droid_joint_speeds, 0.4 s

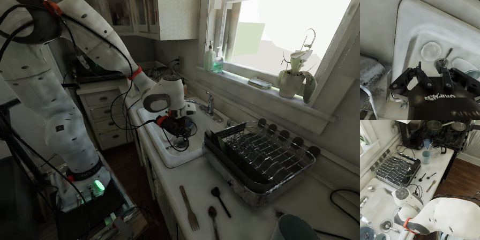R joints -11 -7 -12 -153 4 155 -29, 422 -170 44, 16 -1 -99, -6 100 -2, 47. Camera -3 -599 553, 58 60 -54, 72 -70 0

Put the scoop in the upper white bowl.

[-0.22, -0.06, 0.12, -0.08, -0.19, 0.13, 0.79, 0.44]
